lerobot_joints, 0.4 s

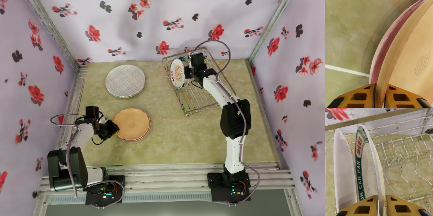R joints 17 121 104 -26 7 9, 563 -149 162, 72 11 -68, 11 -99 -5, 6. L joints 5 80 40 -37 25 -29, 256 260 46, 25 -39 -89, 47 -75 46, 8. Camera -109 6 982, 47 0 -88, -2 -100 -2
{"right_j1.pos": 17.5, "right_j2.pos": 121.2, "right_j3.pos": 104.0, "right_j4.pos": -25.7, "right_j5.pos": 6.6, "right_j6.pos": 9.3, "right_grip.pos": 7, "left_j1.pos": 4.9, "left_j2.pos": 79.7, "left_j3.pos": 39.7, "left_j4.pos": -36.9, "left_j5.pos": 24.7, "left_j6.pos": -28.6, "left_grip.pos": 8}

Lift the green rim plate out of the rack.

{"right_j1.pos": 18.4, "right_j2.pos": 121.7, "right_j3.pos": 106.0, "right_j4.pos": -27.3, "right_j5.pos": 10.7, "right_j6.pos": 9.6, "right_grip.pos": 0, "left_j1.pos": 8.1, "left_j2.pos": 77.7, "left_j3.pos": 41.8, "left_j4.pos": -42.7, "left_j5.pos": 25.8, "left_j6.pos": -25.4, "left_grip.pos": 23}
